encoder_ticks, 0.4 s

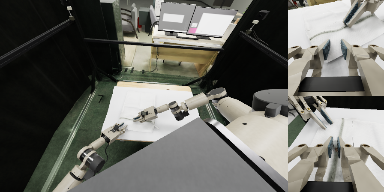R joints 150 -55 -18 91 4 -6 -127, 424 -145 34, 30 73 -62, 92 -39 0, 10. L joints -91 -108 146 -77 7 34 9, 426 -55 20, 39 -73 -56, -88 -47 0, 25. Base. Head -27 52. Camera 117 -24 743, 54 -32 -78, -46 -89 5
3749,1419,1839,3078,2089,1985,604,10,1014,819,3708,1171,2123,2437,2151,25,0,0,2048,1741,2639

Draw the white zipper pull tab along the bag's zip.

3810,1265,1795,2940,2163,1998,633,0,1013,819,3708,1171,2123,2444,2150,24,0,0,2049,1742,2638
